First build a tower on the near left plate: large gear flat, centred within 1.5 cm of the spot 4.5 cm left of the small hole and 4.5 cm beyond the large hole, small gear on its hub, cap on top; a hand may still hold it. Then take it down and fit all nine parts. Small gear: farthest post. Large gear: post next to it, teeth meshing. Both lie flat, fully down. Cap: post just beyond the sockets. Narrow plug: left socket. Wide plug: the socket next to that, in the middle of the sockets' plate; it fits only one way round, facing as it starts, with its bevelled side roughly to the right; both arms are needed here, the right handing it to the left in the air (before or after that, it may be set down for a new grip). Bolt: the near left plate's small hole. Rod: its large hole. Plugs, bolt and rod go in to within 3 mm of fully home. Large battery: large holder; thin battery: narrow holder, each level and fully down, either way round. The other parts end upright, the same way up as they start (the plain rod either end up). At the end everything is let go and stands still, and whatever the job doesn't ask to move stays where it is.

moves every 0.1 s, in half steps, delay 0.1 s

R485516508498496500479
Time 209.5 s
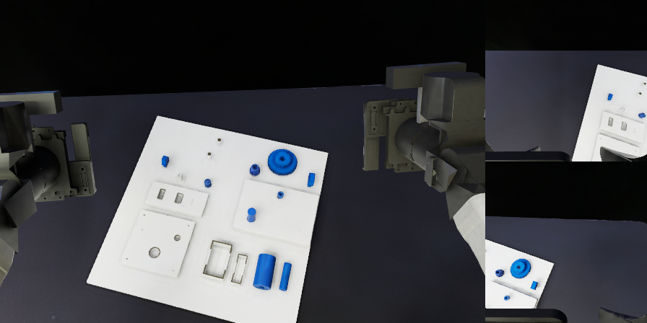C561 R558652343495568573600499508073 L432655330492571570600501510073

R469532518496494499479
R439570535492486499491
R414614546482480498508
R399652546474478497500
R398674538468480496500
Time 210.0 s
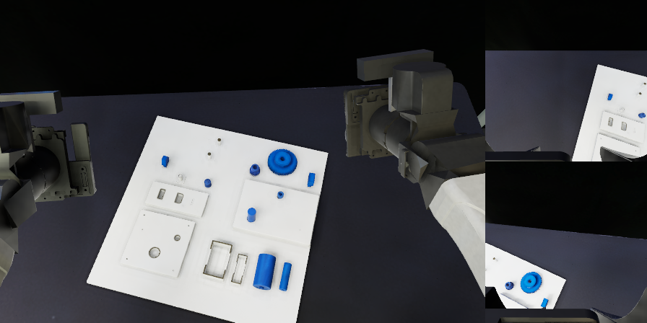C561 R549653351489563577599498516053 L432655330492571570600501510073

R399674536469480494500
R401666534470480494500
R418652526476482495500
R432626526484486498500
R458588515490492499500
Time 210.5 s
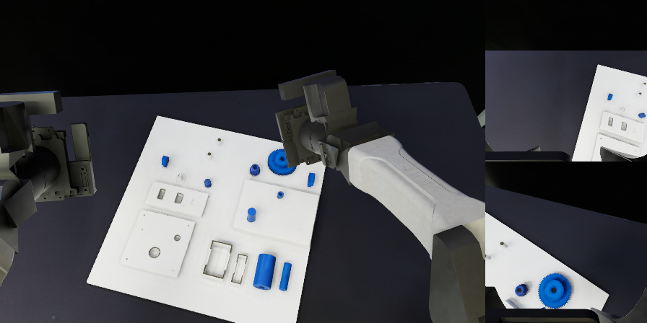C561 R527686362479574563595499533053 L432655330492571570600501510073

R475570505492494499500
R486548496492496499500
R491538491492498499500
R494536485490498499500
R494536487490498499500
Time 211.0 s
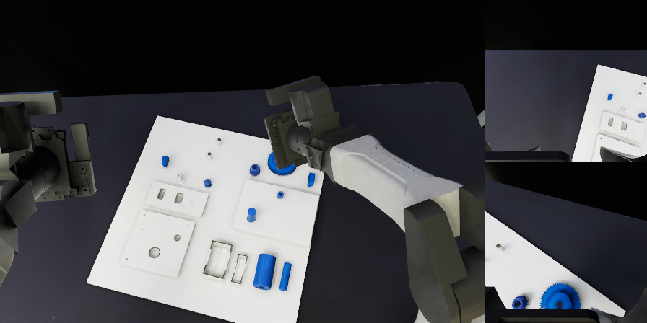C561 R524692365478574563594499534053 L432655330492571570600501510073

R494536485490498499500
R494536487490498499500
R494530487492498499500
R495520489
R497510492
R501508494
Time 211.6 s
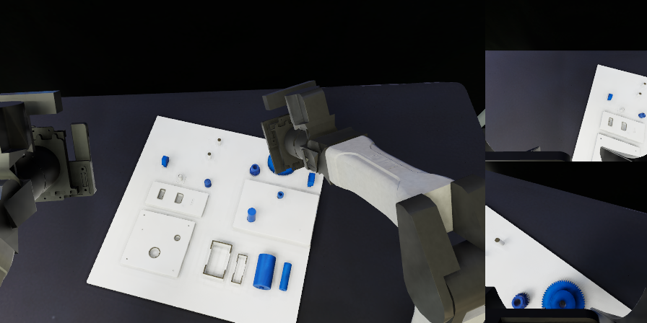C561 R523696364478576561593499535053 L432655330492571570600501510073

R503508494
R503508494
R503508494
R503508494
R503508494
R502506496
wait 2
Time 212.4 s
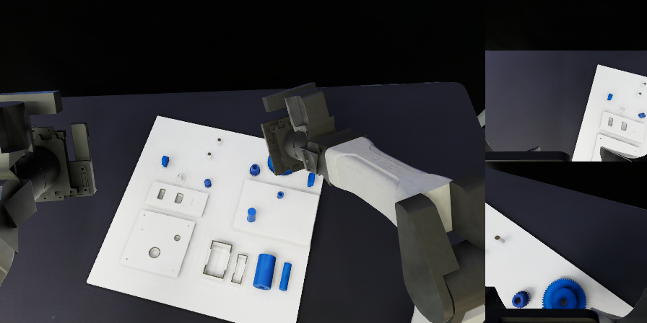C561 R523697364478577560594500535053 L432655330492571570600501510073

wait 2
R495506507502500502500
R488514513506498503500
R488520513506498503500
R493524507504498502500
R496516501
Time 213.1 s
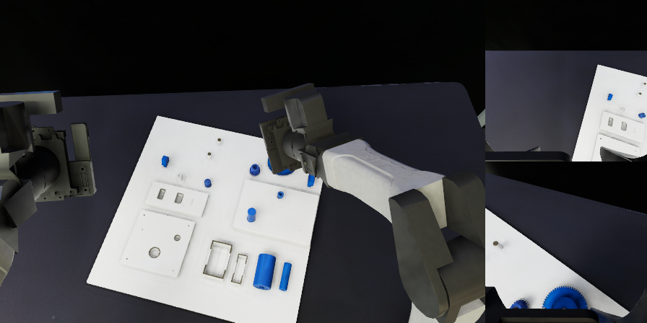C561 R522699366476574563593500536053 L432655330492571570600501510073

R498506500
hold
hold
hold
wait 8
R500498502502500500460
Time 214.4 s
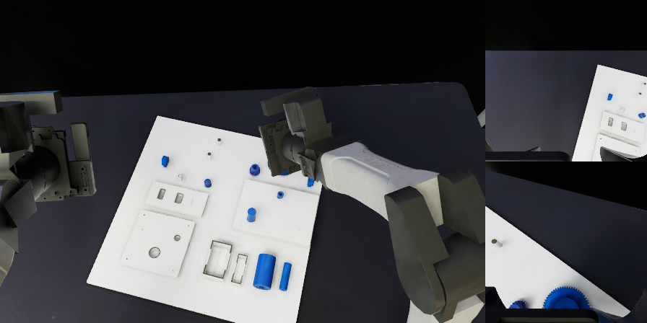C561 R521700366475574563593501536053 L432655330492571570600501510073

R500498502502500500460
R500498500500500498463
R500500498500500498471
R500500498500500498471
R502500498500500498470
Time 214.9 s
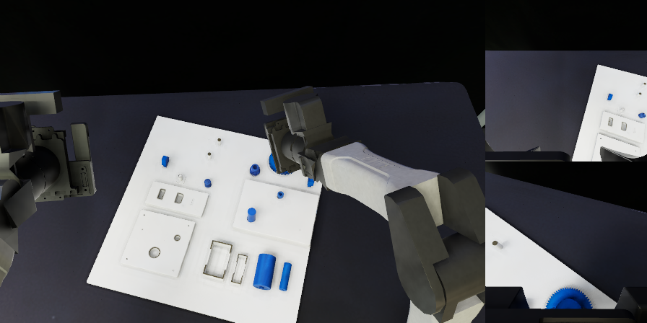C561 R521700366475573563593501536030 L432655330492571570600501510073

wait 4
R497478510506500503490
R492456519511500505490
R492436519511500505490
R492416519511500505490
R482386514511498505490
R469360518517496508490
R437358504521486509490
R413372485519480508490
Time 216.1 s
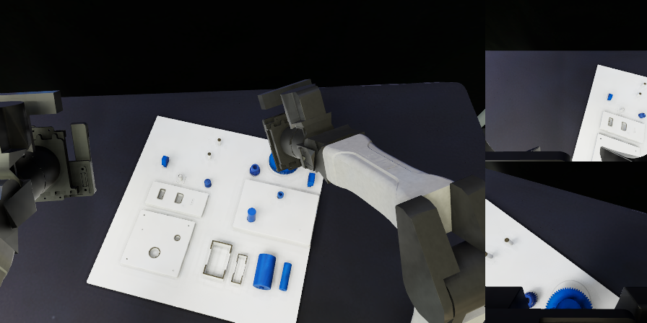C561 R519692364475576560592500538030 L432655330492571570600501510073

R386418457513472508490
R372454441511468505490
R365476433509466505490
R366488429507466505490
R372500427504468502490
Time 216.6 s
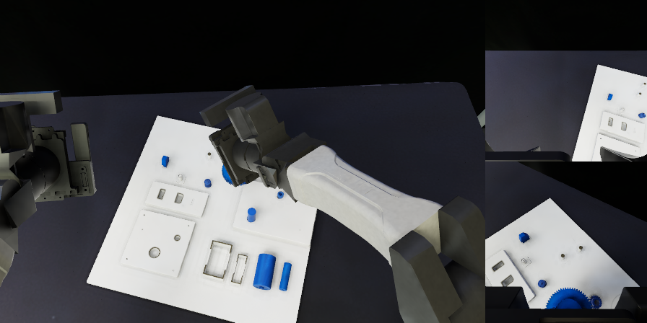C561 R494684350459573554580500560030 L432655330492571570600501510073

R374512428502468502490
R370522431500470500490
R365516435502470502490
R377508450503474506490
R394508460505478507490
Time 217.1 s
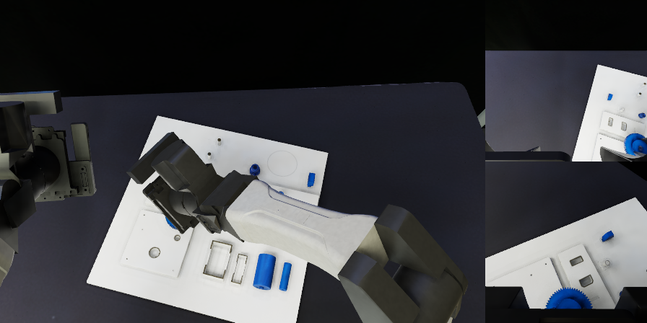C561 R468691330448576540561500579030 L432655330492571570600501510073

R431520487503490506490
R459532505503496506490
R480524516503500506490
R490518513
R499514508
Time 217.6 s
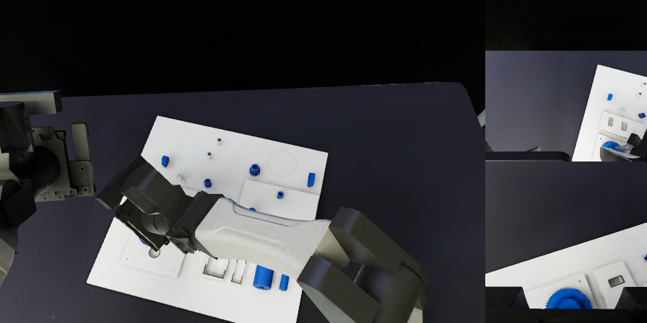C561 R457697326443573537555500583030 L432655330492571570600501510073

R503516506
R505518505
R505516505
R505514507
R503514506
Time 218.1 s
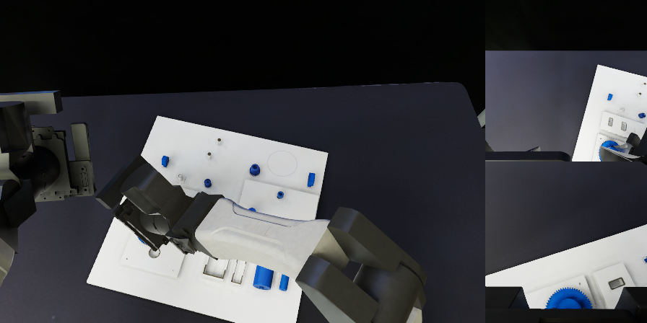C561 R456697326442573538555500583030 L432655330492571570600501510073

R503512504
R504506502
R504504502
R502504500
R502504500
R502504500
R502504500
R502504500
R502504500
R502504500
R502504500
hold
R502500500500500500518
R500498500500500500518
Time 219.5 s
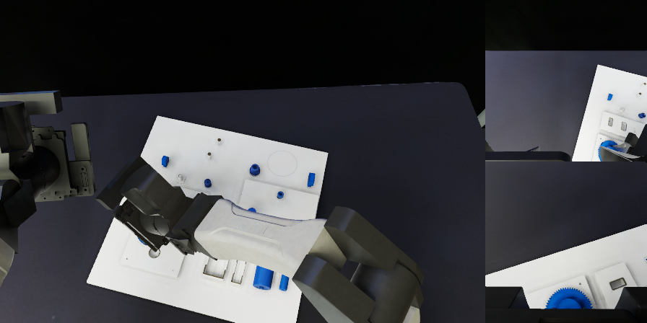C561 R456698326443573538555500583030 L432655330492571570600501510073

R491474505503500504517
R480446512507500511500
R480424512507500511500
R483402510507500511500
R503380523507510511500
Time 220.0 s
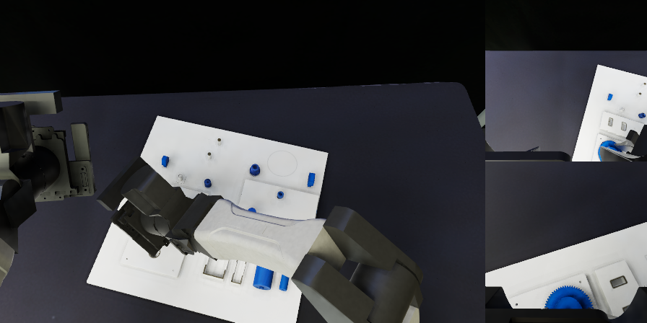C561 R457699326444574537555500583047 L432655330492571570600501510073

R519358539508520515500
R559370572510544517500
R594392601512564518500
R627428609509576511500
R651466598501580504500
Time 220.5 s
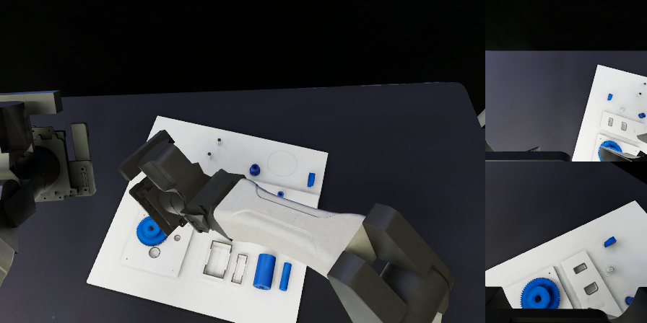C561 R469690335453575546571501571047 L432655330492571570600501510073

R656484590498580500500
R652482586500580500500
R625482578504570502500
R602490567505560505500
R559502540505538505495
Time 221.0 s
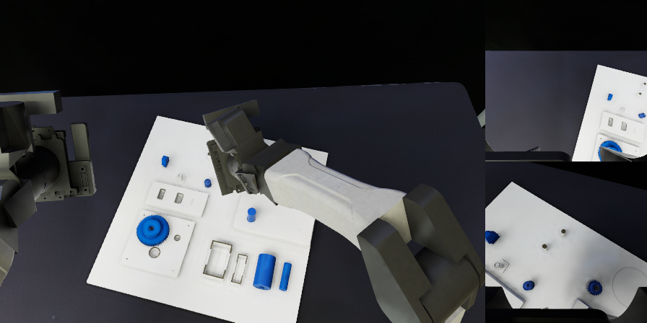C561 R501694352484580558596499529047 L432655330492571570600501510073

R528516522505522505495
R505510509506512503500
R501500504502508502500
R499486506504506502500
R497478510506504503500
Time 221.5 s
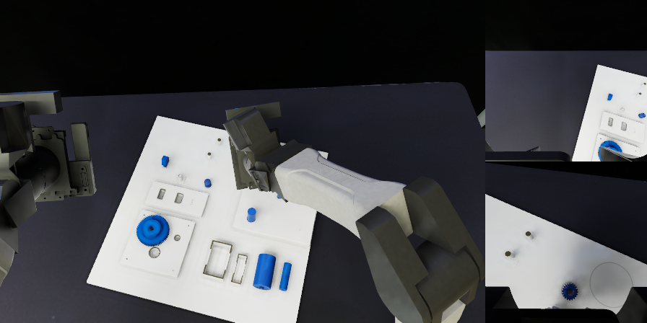C561 R507699355490579560598499517041 L432655330492571570600501510073

R497478510506504503500
R497478510506504503500
R495478509506504503500
R495478507506502503500
R493480507505500505500
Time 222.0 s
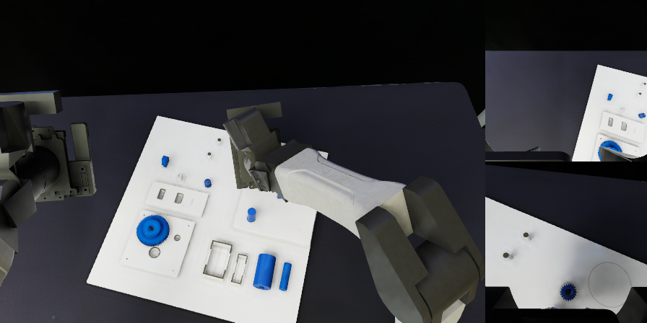C561 R507699355492579560599498516041 L432655330492571570600501510073

R493480507
R493480505
R493480505
R493482505
R493482505
R494488503
R496494501
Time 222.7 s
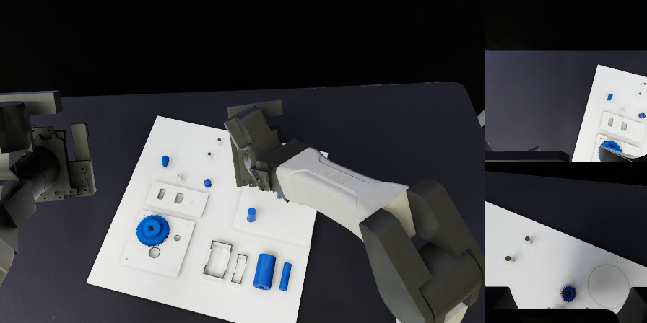C561 R507697356491578562599499515041 L432655330492571570600501510073

R496498501
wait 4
R499506510
R499516520502500500500
R501528524
R507544523500500498500
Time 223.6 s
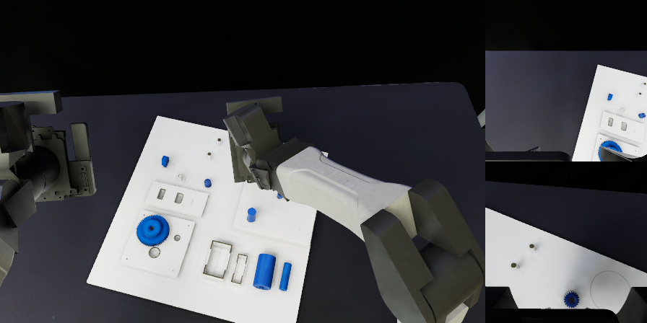C561 R505695358489575565599501515041 L432655330492571570600501510073

R514560514497502496500
R518570502493502493500
R521568491489500491500
R524566485485500488500
R527566481485500488500
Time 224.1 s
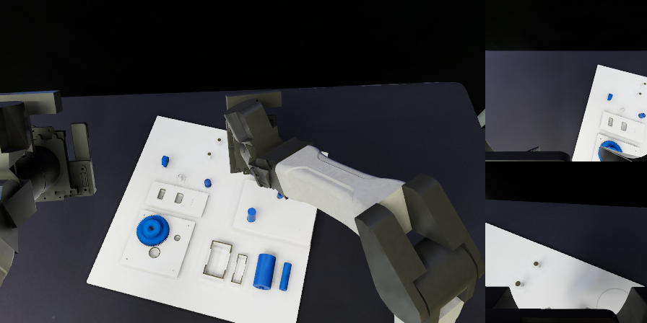C561 R503694363486570570599505515041 L432655330492571570600501510073

R527564481485500488500
R527564481485500488500
R527564481485500488500
R524556483487500488500
R516538484491500493500
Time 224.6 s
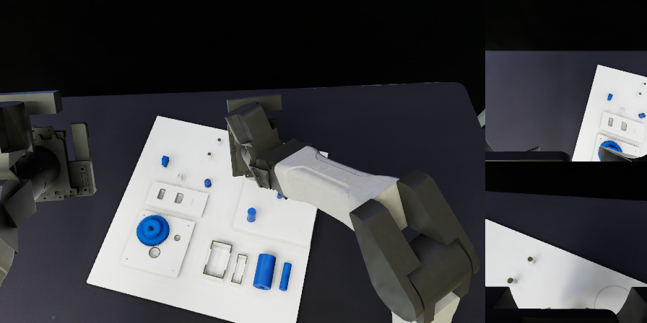C561 R505698363487572568599503515041 L432655330492571570600501510073

R507514491
R502502496
hold
hold
R500500498500500500460
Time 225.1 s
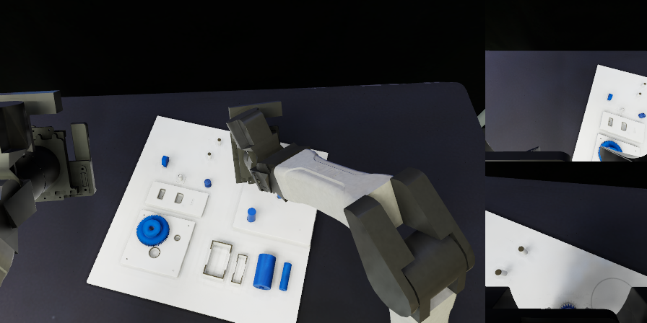C561 R507703361490575565599501515041 L432655330492571570600501510073

R500498500500500500460
R500498500500500500474
R500498500500500500483
R500498502500500500483
R500498502500500500483
R493476511506500503490
R485454522511500507490
R485436520511500507490
R485416520511498507490
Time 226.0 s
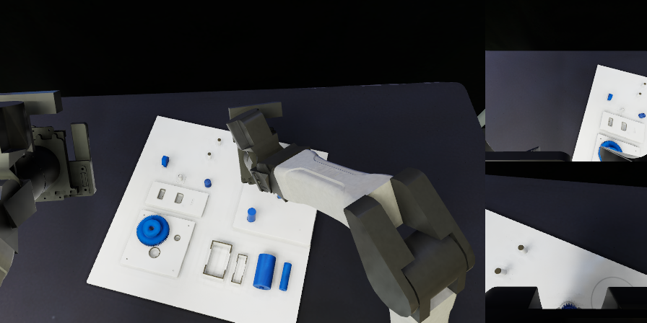C561 R507703361490576564599500515018 L432655330492571570600501510073

R472390513511494507490
R456362513517488510490
R417366489518472514490
R384384463518456514490
R354422429513438510490
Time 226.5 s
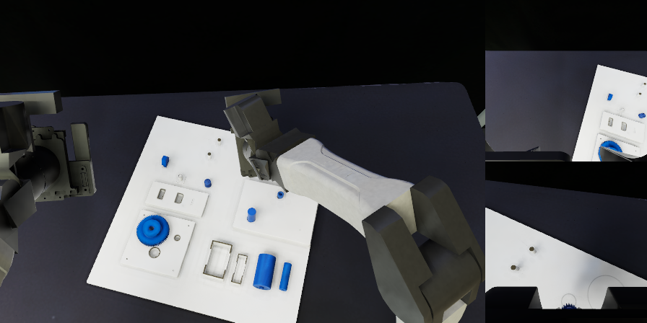C561 R504692358487577563598499521018 L432655330492571570600501510073

R342448409507430507490
R343458405507428505490
R344460408507428507490
R348464412507430507490
R352476413503432504490
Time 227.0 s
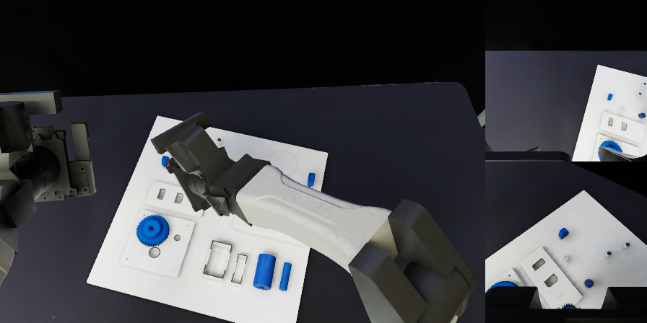C561 R477688339460576551579500561018 L432655330492571570600501510073

R380508428502444502490
R404528446504456502490
R439532470503472504490
R457526487503484504490
R473510493503492504490
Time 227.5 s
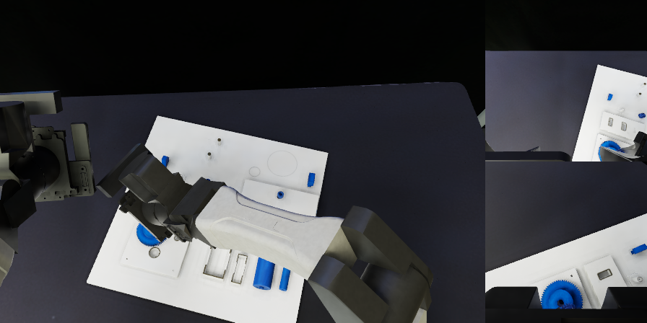C561 R459693327447577537558501581018 L432655330492571570600501510073

R479506491502494502490
R483504490
R483504490
R483502490
R483502490
R485502490
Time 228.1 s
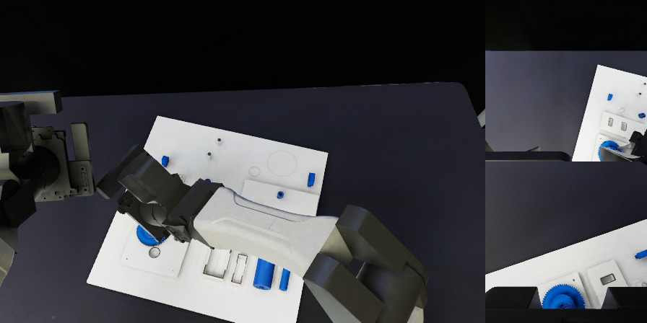C561 R458694327446576536557501582018 L432655330492571570600501510073

R489500493
R492498499
R496496501
R498496504
R498496504
R498496504
R498496504
R498496502
R498494502
R498494502
R498496502
R498496502
R498498502
R498500504
R499502504
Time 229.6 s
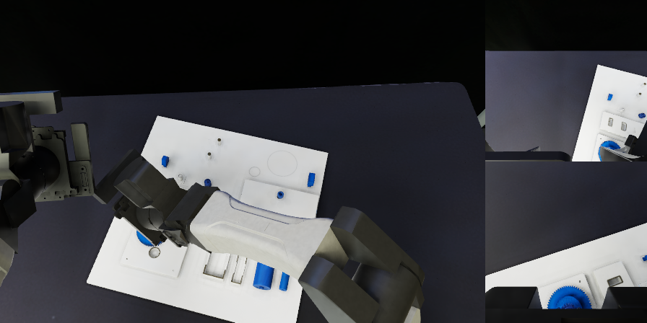C561 R457694326445576535555501583018 L432655330492571570600501510073

R500506502
R502506502
R504506501
R504508501
R504506501
R504508501
R504506501
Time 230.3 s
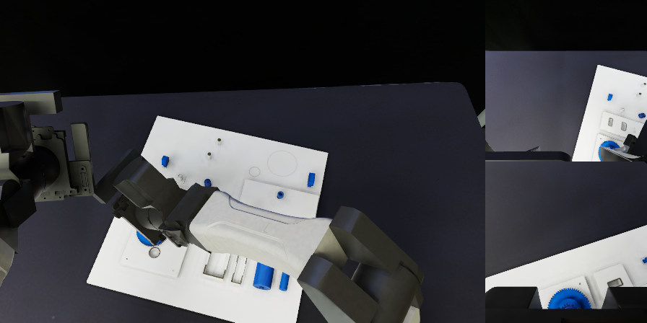C561 R456694326445575536555501583018 L432655330492571570600501510073

R504504501
R504504501
R504504501
R502504498
R502504498
R504504499
R504504499
R502504498
R502504498
R504506499
R506508501
R504508501
R504508499
R504508499
R504506499
R504506499
R504506499
R504504499
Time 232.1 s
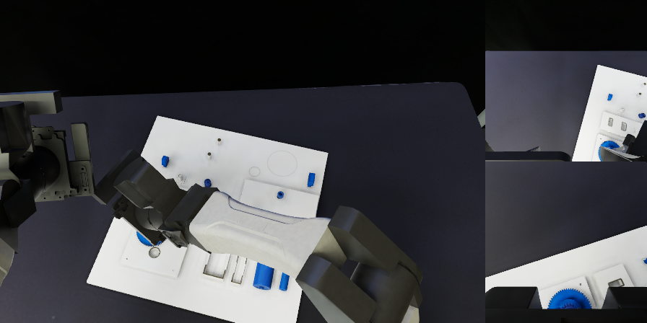C561 R456695326445575536555501584018 L432655330492571570600501510073

hold
hold
hold
R500498500500500500518
R498496500500500500518
R491472507503500506517
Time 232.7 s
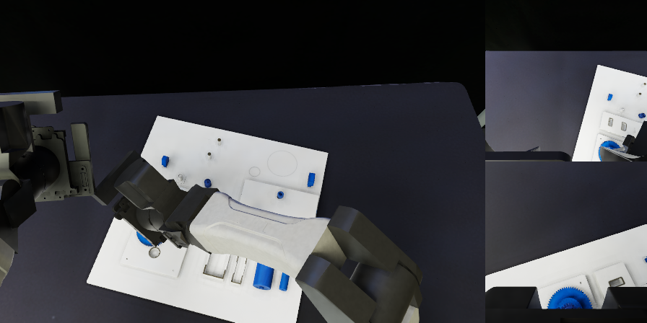C561 R456695326445576535555501584028 L432655330492571570600501510073

R482448512507500511500
R482430512507500511500
R484412512507500511500
R484382514507502511500
R483354520510502513500
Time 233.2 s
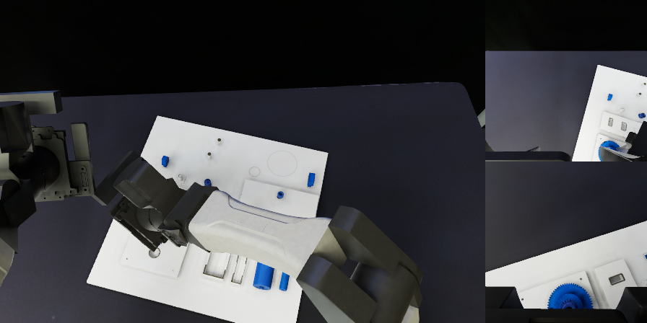C561 R457695325446577534555501584036 L432655330492571570600501510073

R507358543508510513500
R532372563507518511500
R568426585501526504500
R589472596500532498500
R595500593497532494500
